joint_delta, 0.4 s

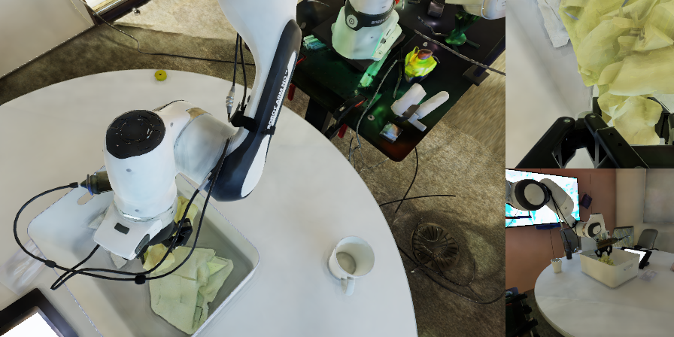R joints 6 52 5 -76 -5 144 -56, 796 140 120, 26 4 -96, -89 39 -22, 49. Camera 745 374 773, -30 -34 -89, -75 67 0

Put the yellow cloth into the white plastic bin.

R497496503494500500499464
